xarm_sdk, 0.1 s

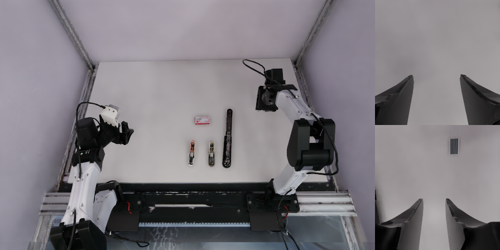R 391 -312 103, 49 -8 -87, -14 -99 1, 25. L 268 281 161, 82 -37 -43, -41 -91 0, 59. Camera -167 -6 957, 49 3 -87, 0 -100 -3
right.set_servo_cartesian([390.6, -311.7, 103.3, 179.2, -29.9, -7.5])
right.set_gripper_position(245)
left.set_servo_cartesian([268.0, 280.7, 160.7, 179.5, -64.5, -23.8])
left.set_gripper_position(586)

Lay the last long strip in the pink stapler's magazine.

right.set_servo_cartesian([422.4, -329.2, 99.2, 179.9, -33.7, -6.2])
right.set_gripper_position(244)
left.set_servo_cartesian([268.1, 280.8, 160.6, 179.6, -64.5, -23.9])
left.set_gripper_position(598)
